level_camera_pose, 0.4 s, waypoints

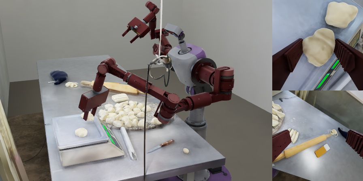R -62 413 2261, -72 63 -29, -60 -35 72, 92. L -246 678 1468, -30 93 22, 57 -1 82, 49. Camera 827, 0 34 94, 100 0 0
R484603815428563471440465572092 L438670617470593522557499582049

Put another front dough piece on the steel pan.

L438674617470593521557499582047
